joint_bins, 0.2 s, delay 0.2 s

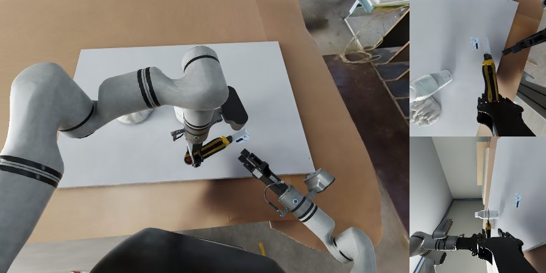R joints -1 103 -114 -68 -32 -56 141, 349 -67 146, 55 83 0, 1 0 -100, 44. L joints -84 -92 126 69 97 102 174, 322 83 152, -5 10 -99, -87 -50 0, 43. Camera 132 7 721, 41 9 -91, 21 -98 0

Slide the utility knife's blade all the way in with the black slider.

136 138 127 133 127 137 126 157 128 128 128 128 128 128 128 0
